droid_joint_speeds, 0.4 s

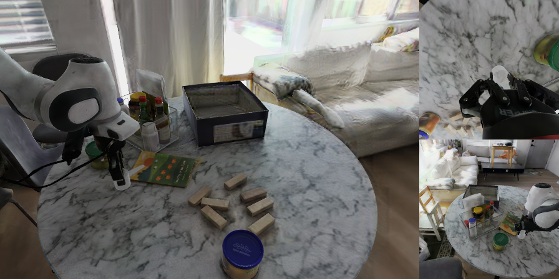R joints -7 20 7 -130 -6 152 44, 539 0 49, 1 -1 -100, 64 77 0, 46. Camera 222 -531 569, 68 47 -57, 57 -82 0

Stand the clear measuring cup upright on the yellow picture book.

[0.01, -0.02, -0.01, 0.00, 0.01, -0.01, -0.01, 0.93]
